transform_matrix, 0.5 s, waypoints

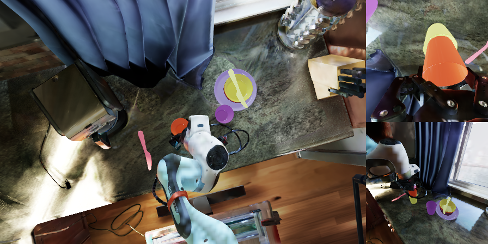R 520 18 148, 36 23 -90, -51 86 1, 77. Camera 461 27 1300, 7 -2 -100, -24 -97 0
matrix: -0.781 -0.510 0.362 0.520 -0.456 0.860 0.229 0.018 -0.428 0.014 -0.904 0.148; gripper: 0.077

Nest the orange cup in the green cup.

matrix: -0.775 -0.514 0.368 0.525 -0.465 0.858 0.219 0.019 -0.428 -0.001 -0.904 0.094; gripper: 0.036
